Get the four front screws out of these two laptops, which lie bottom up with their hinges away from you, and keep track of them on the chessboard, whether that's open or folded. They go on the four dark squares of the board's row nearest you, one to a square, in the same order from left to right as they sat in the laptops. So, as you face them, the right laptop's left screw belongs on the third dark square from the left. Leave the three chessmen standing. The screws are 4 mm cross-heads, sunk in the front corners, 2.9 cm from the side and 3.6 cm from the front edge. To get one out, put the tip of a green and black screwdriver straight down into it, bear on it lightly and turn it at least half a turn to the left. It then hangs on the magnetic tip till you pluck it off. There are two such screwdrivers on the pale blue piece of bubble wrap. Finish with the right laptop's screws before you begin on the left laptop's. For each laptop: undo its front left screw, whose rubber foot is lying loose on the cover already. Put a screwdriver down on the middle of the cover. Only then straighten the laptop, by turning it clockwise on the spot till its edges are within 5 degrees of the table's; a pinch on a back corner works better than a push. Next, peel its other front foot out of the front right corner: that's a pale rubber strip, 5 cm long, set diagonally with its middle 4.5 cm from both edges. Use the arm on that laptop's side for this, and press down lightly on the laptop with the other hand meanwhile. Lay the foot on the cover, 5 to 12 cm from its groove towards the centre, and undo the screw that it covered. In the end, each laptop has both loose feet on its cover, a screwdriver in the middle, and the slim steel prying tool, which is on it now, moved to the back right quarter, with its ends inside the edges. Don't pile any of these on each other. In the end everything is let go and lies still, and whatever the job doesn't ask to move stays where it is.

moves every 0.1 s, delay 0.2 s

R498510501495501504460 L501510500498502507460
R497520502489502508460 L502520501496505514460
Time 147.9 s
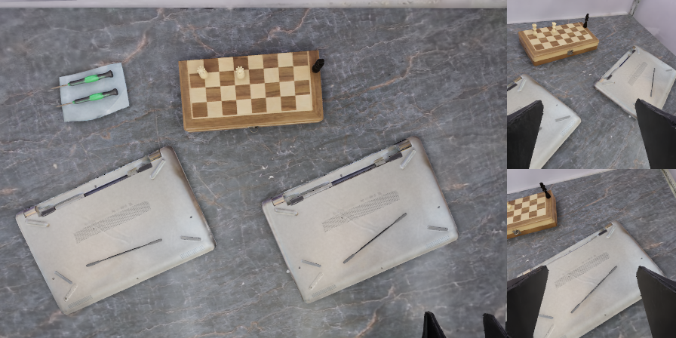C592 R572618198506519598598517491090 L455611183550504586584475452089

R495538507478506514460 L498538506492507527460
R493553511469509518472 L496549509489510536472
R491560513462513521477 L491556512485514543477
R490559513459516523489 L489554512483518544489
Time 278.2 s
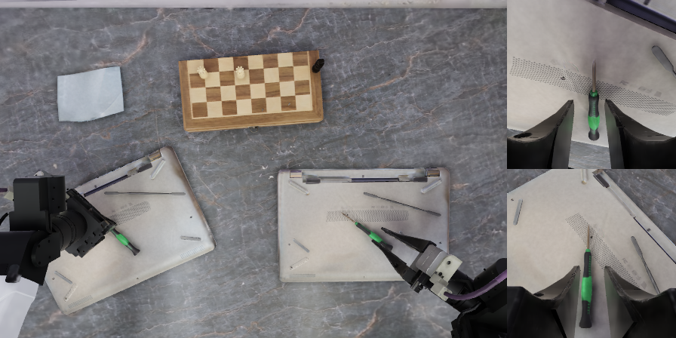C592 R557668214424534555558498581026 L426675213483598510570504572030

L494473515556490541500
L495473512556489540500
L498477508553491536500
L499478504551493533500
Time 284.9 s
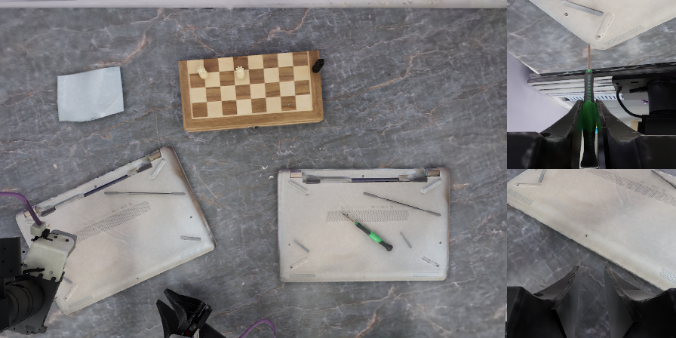C592 R449674182418509556556495583026 L402658180484596476594507466012

R493487504501504507500 L504503494497500496490
R493488504501504506500 L504502493497499496490
R493489503501503506500 L504502493497499497490
R494490502500502505500 L504502493498499497490
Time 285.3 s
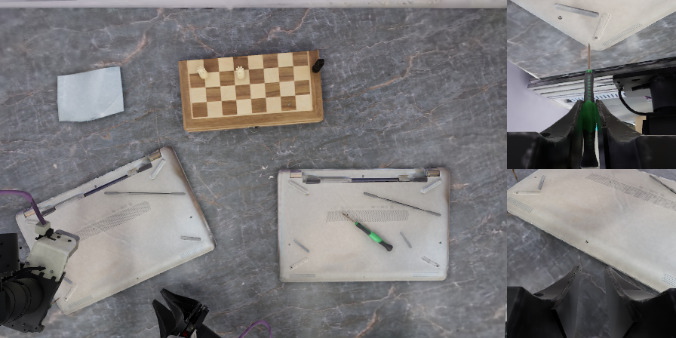C592 R449673183419507558558496582026 L402659180486596475593505464012

R496493500500501504500 L504501493498498497490
R498497499 L504501493498498497490
L504501493498499497490
L503501493497499498490
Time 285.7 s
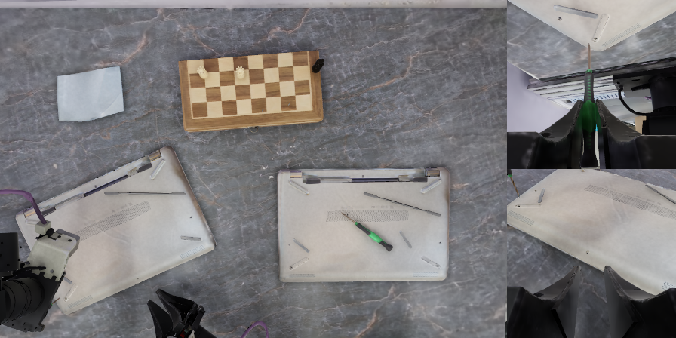C592 R448670183420503559559498580026 L402659180486596475593504464012

L503500493
L501499495
L501499496
L500499497
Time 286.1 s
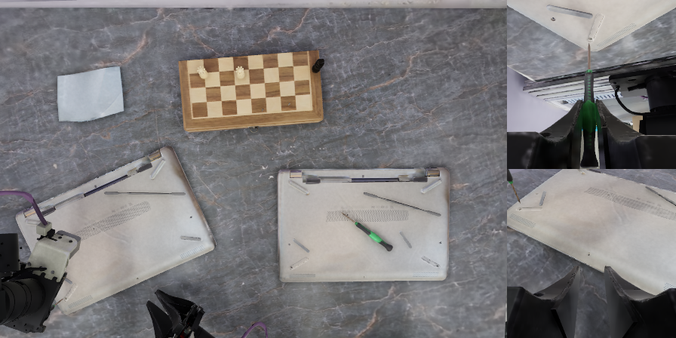C592 R447670183420503560560499580026 L403660179489596474594502465012

hold
hold
hold
hold
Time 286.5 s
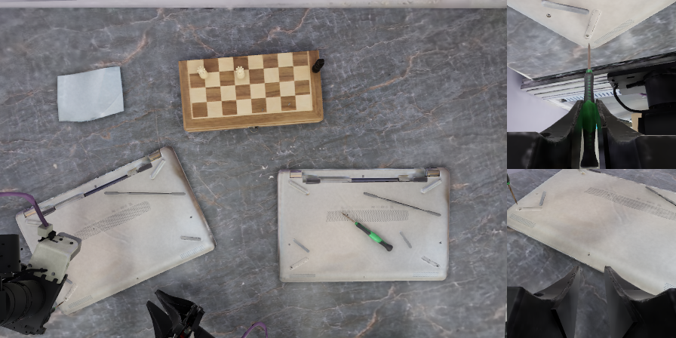C592 R447670183420503560560499580026 L403659178489596473594501465012

hold
L499502501
L499503502501500500490
L499505502
L499507503
L499507504
L499506504
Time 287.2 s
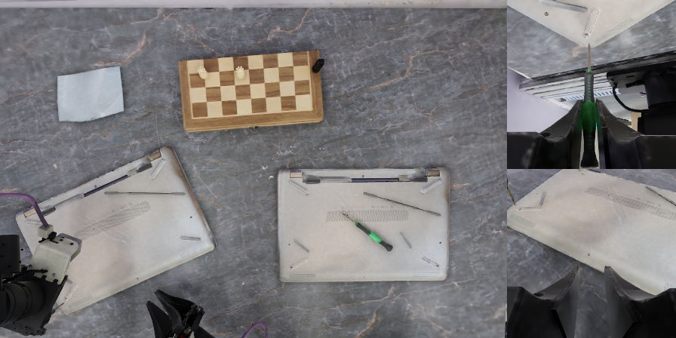C592 R447670183420503560560499580026 L403660177489595472594500465012

L499505505
L499504505
L499503506
L499503505
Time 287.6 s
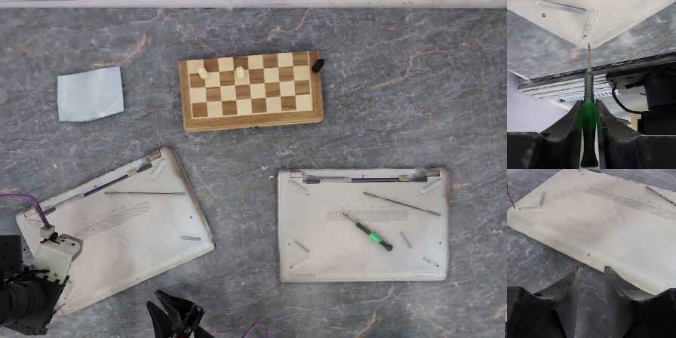C592 R447670183420503560560499580026 L403661177489595471594500466012

L499502505
L500502504
L500501503
L500501502
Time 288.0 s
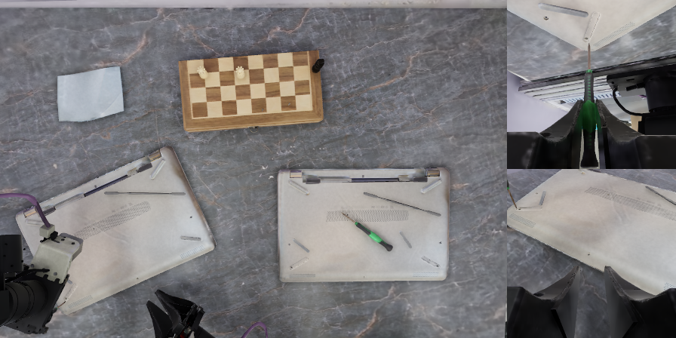C592 R447670183420503560560499580026 L403661178489596473594501466012

hold
hold
hold
hold
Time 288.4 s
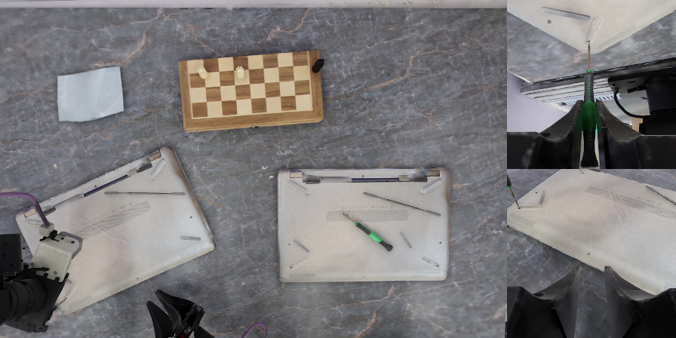C592 R447670183420503560560499580026 L403662178489596474594501465012

L500500500
L500501500
hold
L500502501
L500503501
L500503501
L500504501
L500504501
L500504501
L500504501
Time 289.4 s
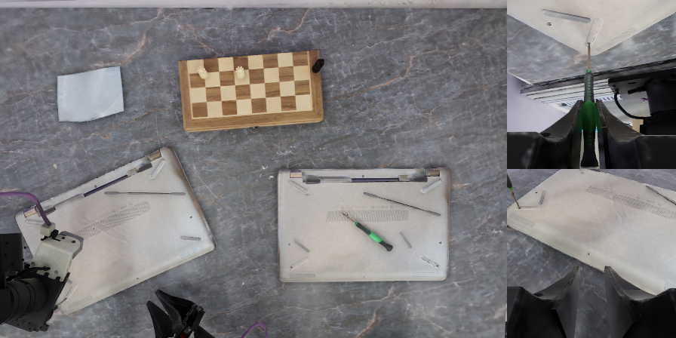C592 R447670183420503560560499580026 L403662178489596474594501465012

L500505500
L500505500
L500505500
L500505500
L500505500
L500505500
L500505500
L500505500
L500505500
L500505500
L500505500
L500505500
L500505500
L500505500
L500505500
L502505500500491500490
L504505499500482500490
L504505500500467500490
L504505500499454500490
L503505502499445499490
L503505503498441499490
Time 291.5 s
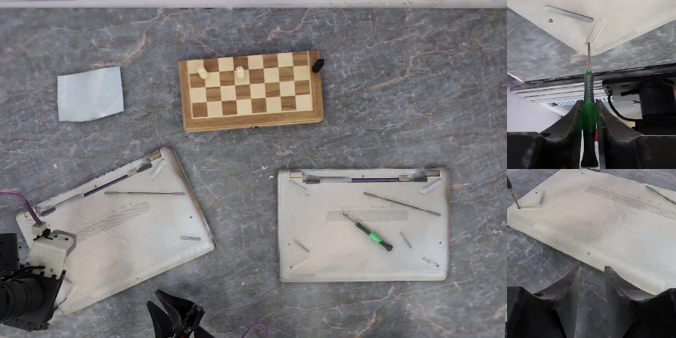C592 R447670183420503560560499580026 L403662178492596473598502479012

L503504503499440499490
L503504504499440499490
L502504505499440499490
L502504506499440499490
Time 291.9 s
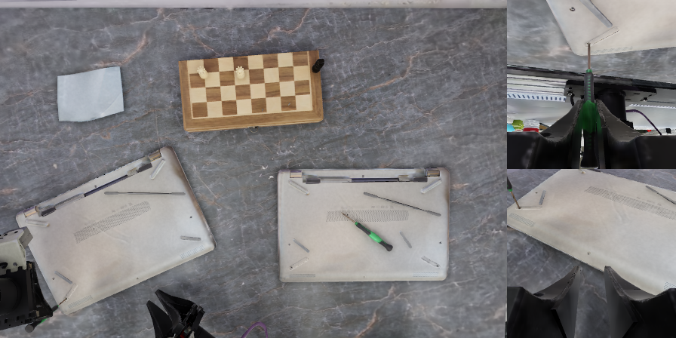C592 R447670183420503560560499580026 L402663177507596474595501531012

L501504506498439499490
L501504506499440499490
L501504506499440500490
L501504505499440500490
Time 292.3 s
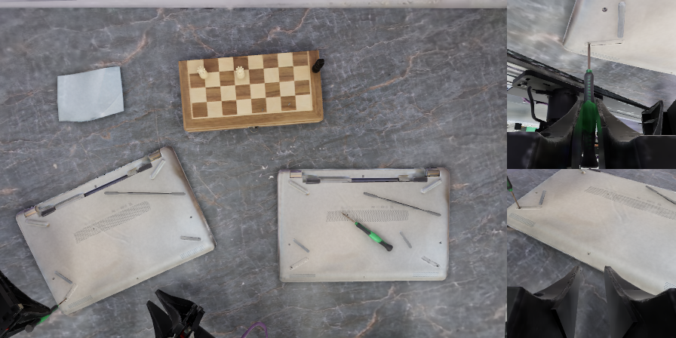C592 R447670183420503560560499580026 L401663177522596481564501577012

L500504506499440500490
L499504506499439500490
L499504506499439500490
L499504505499439500490
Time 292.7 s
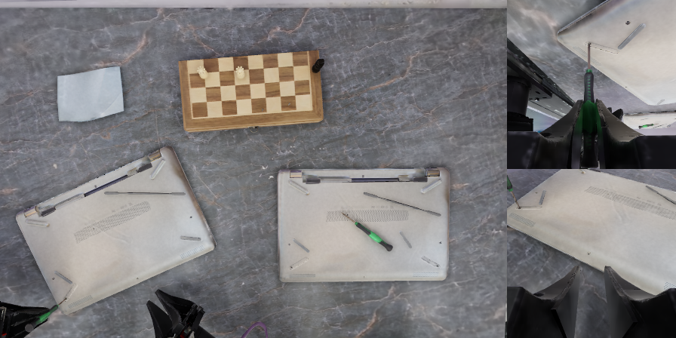C592 R447670183420503560560499580026 L401663176529596495513501599012

L498504505498439499490
L498504503498439498490
L499504502497440497490
L499504501497442497490
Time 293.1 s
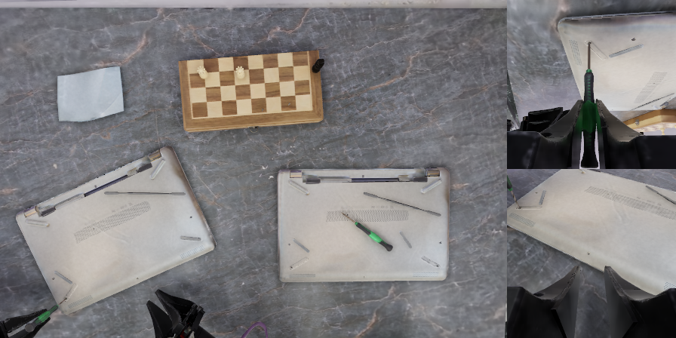C592 R447670183420503560560499580026 L402662175526596512457501590012

L500501499497448497490
L501497498497452496490
L501493499497460497490
L501488500498465497490
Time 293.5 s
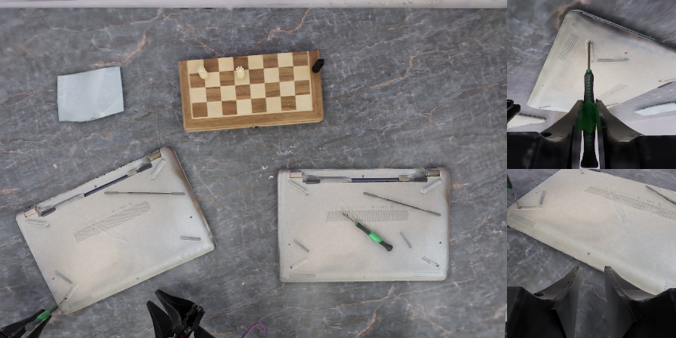C592 R447670183420503560560499580026 L403662175517596523419500559012

L500487500499475499490
L501488500500483500490
L501493499499490500490
L500495499499494500490
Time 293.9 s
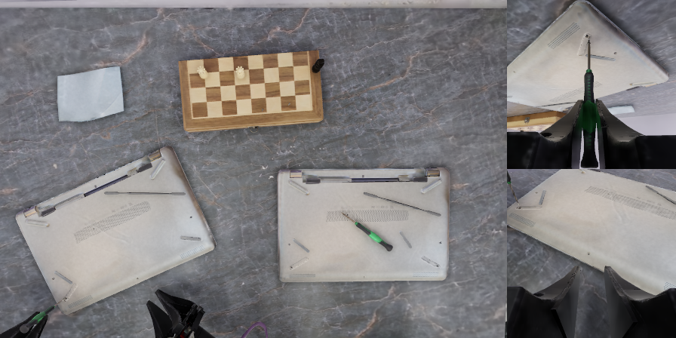C592 R447670183420503560560499580026 L402660175510596527405500532012

L500497499499496500490
L500497499499497500490
L500497499
L500497499
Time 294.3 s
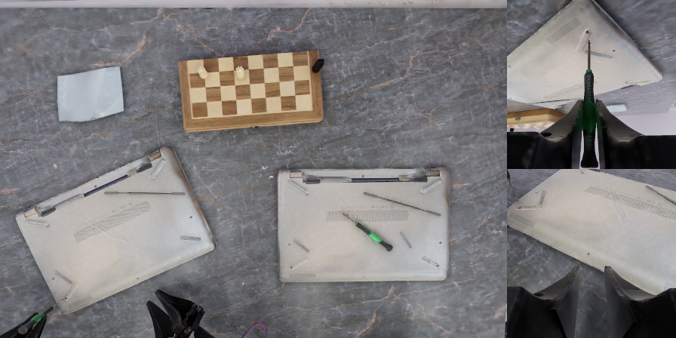C592 R447670183420503560560499580026 L403659176509596528404501528012

L500497499
L499497500
L499497500
L498497501
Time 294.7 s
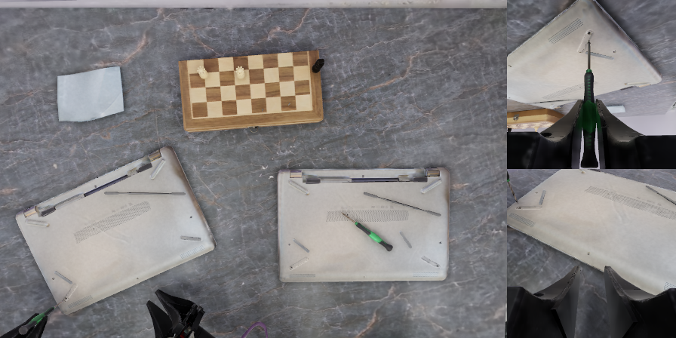C592 R447670183420503560560499580026 L403659175509596527403502526012

L498497501
L498497501
L498497502
R500508496499492492488 L500495505505509505490
R500516491498484484488 L503493508509518508490
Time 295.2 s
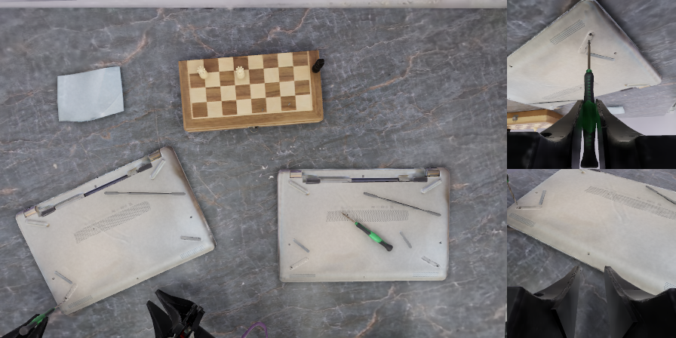C592 R447670183420503560560499580026 L403659175509596527403502525012

R508518491496473475491 L507491512516532514490
R516512493495464469500 L511489516522543518490
R527500497493459468500 L515489518527550522490
R533498496492456468500 L517491518529554524490
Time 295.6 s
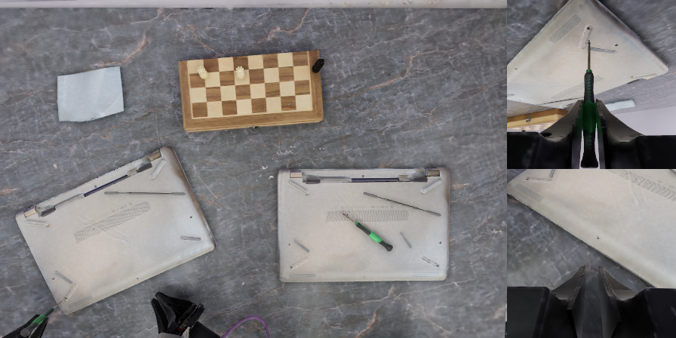C592 R448676182413520544544492590014 L404657176506594533410490543012

R534499493491455470500 L520495516530555525490
R533499492490455473500 L520497516530555526490
R534499493489456476500 L520499515532554527490
R534498495489458480500 L520499515533553528490
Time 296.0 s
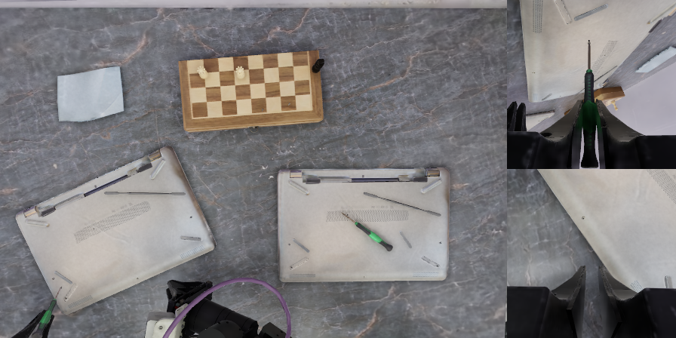C592 R455673187411542517513489598014 L409654179505587549440464571012

R527497500489460485500 L521500514534553529490
R521504503489461488500 L521500514535553529490
R513511505489465492500 L521502513536553530490
R506509506490469496500 L523504512537553530490
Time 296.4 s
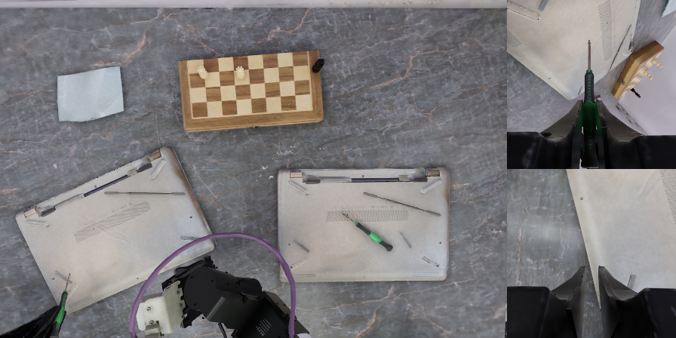C592 R460668194418556487479491597014 L414654182513575565487437576012

R501504505492477499500 L523507511538551529490
R496499505495484502500 L523508510539550529490
R500498496495490501500 L524508510541549529490
R503498491495494501500 L524507510543549529490
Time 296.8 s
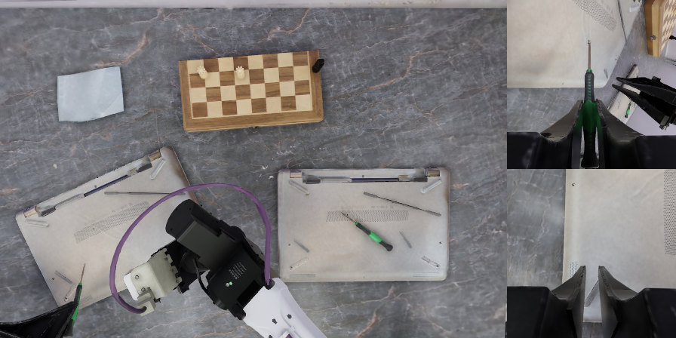C592 R458670203426558467456495590014 L419656184528562573537423551012

R505499489494496500500 L525508510544548528490
R504499490494497500500 L524508509545547527490
R504499491495497501500 L525510509547545526490
R503498492495497501500 L526510509548544525490
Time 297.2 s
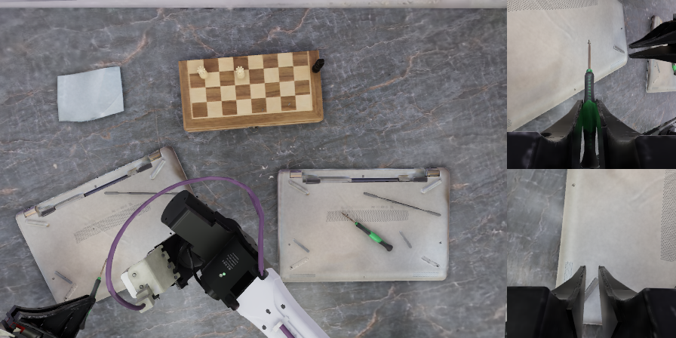C592 R457670203427558463452495587014 L425659186547550573571429503012

R502498494496498501500 L527510509549543524490
R502499496497499500500 L527509509549542523490
L526509508547539520490
L526509506544536517490
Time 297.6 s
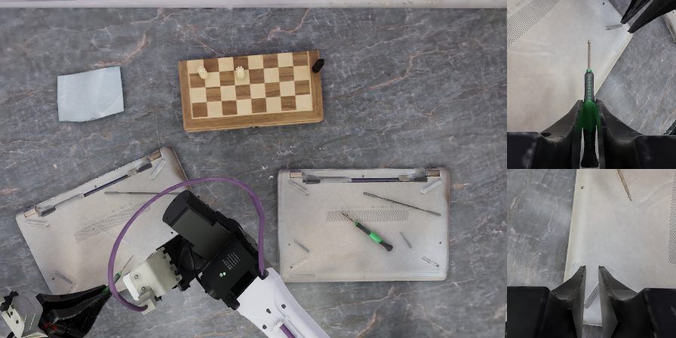C592 R458669201428557460450497586014 L431664189566540564575457450012

L522507503533527510490
L519504501523519504490
L513501500515511499490
L510499499510506496490
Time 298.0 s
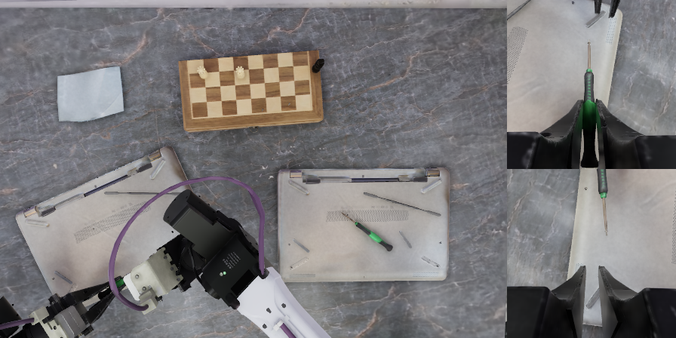C592 R458669201428556459449499586014 L437668191579537550556493417012

L508498499507504495490
L508497498506503494490
L508497498505502494490
L508497498504502493490
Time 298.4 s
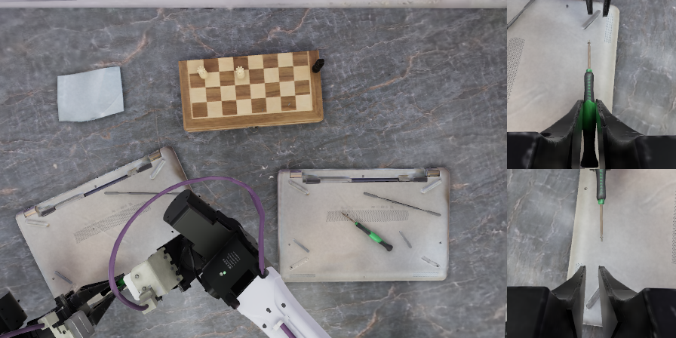C592 R458669201428556459449499586014 L438668191580537548552498415012

L508497498503502494490
L506497498502501495490
L504497499502501497490
L502498499
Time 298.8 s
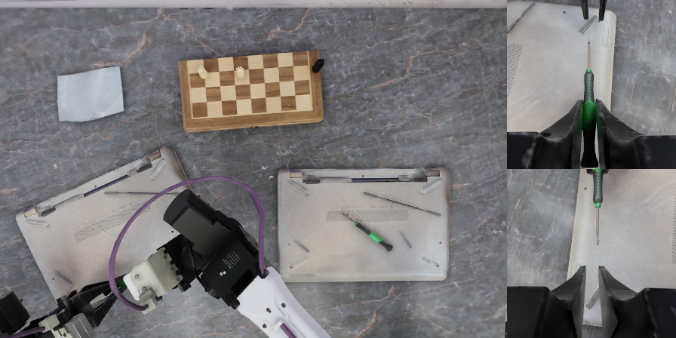C592 R458669201428556459449499586014 L439668191581533548551499414012

hold
hold
hold
hold
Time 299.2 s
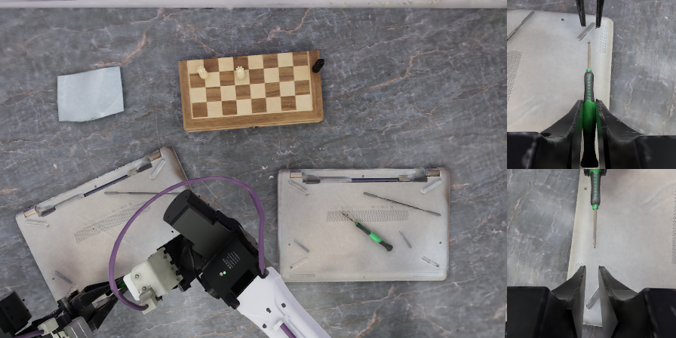C592 R458669201428556459449499586014 L440667191583530548550500414012

R498500500
R496500500
R491500498
R487500496
R485500494
R484500491
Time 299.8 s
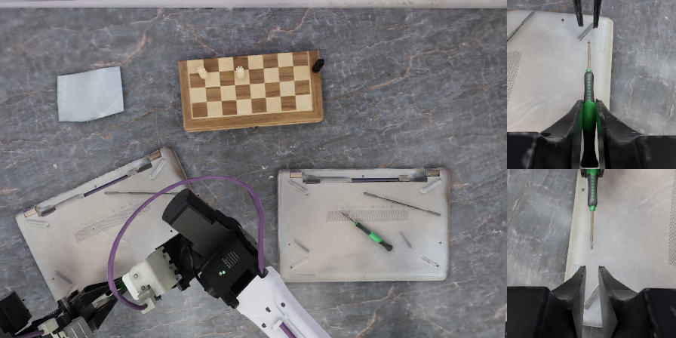C592 R457669202428556459450498586014 L440667191583530548550500414012

R485500488
R487500489
R491501492
R494501495
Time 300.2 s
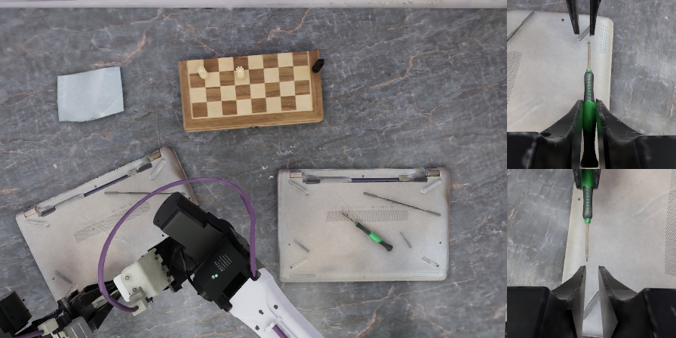C592 R454669200428556459450498586014 L440667191583530548550500414012

R496501496
R496501496
R497502496
R497501496
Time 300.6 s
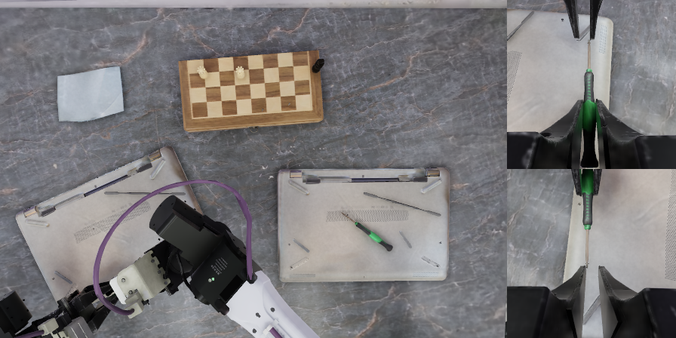C592 R453669200427556460450498587014 L440667191583530548550500414012

R498501497
R499501498
hold
hold
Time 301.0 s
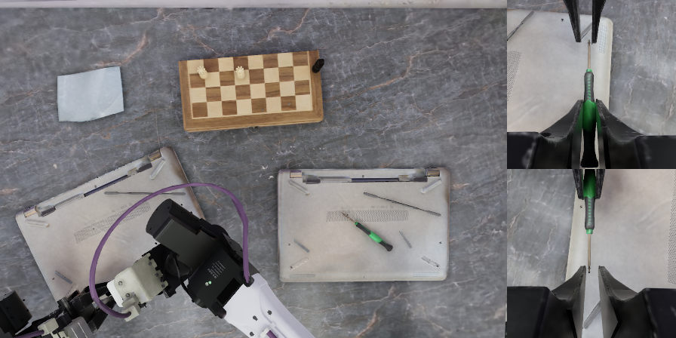C592 R452669198428556460450498587014 L440667191583530548550499414012

hold
hold
R501500500500500500495
R501500500500500500495
R501500500500500500495
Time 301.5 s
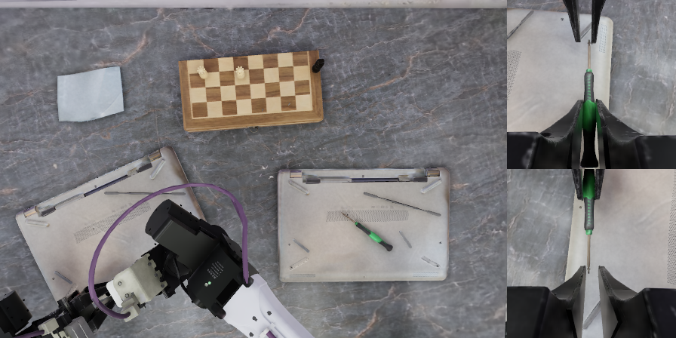C592 R452669199428556460450498587013 L440667191583530548550499414012

R501500500500500500495
R501500500500500500495
hold
hold
